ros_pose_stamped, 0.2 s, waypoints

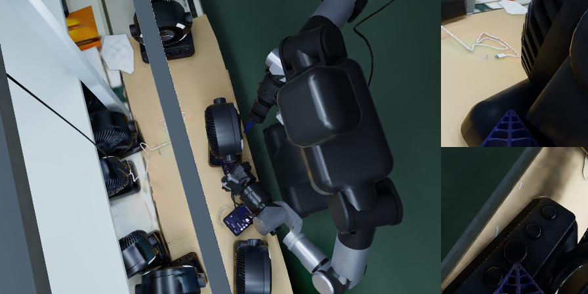R 165 -138 65, 51 49 -71, 43 58 70, 0. L 278 -66 76, 40 -88 -26, -80 -47 37, 0. Camera 346 165 1586, -5 -18 -98, -96 27 0
right_pose: {position: {x: 0.1651, y: -0.1384, z: 0.0654}, orientation: {x: 0.312, y: 0.871, z: 0.339, w: 0.169}}
right_gripper: {position: 0.0000}
left_pose: {position: {x: 0.2784, y: -0.0658, z: 0.0755}, orientation: {x: 0.740, y: -0.291, z: 0.436, w: 0.422}}
left_gripper: {position: 0.0000}

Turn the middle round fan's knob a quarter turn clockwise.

right_pose: {position: {x: 0.1659, y: -0.1367, z: 0.0630}, orientation: {x: 0.312, y: 0.871, z: 0.339, w: 0.169}}
right_gripper: {position: 0.0400}
left_pose: {position: {x: 0.2776, y: -0.0620, z: 0.0668}, orientation: {x: 0.748, y: -0.288, z: 0.429, w: 0.416}}
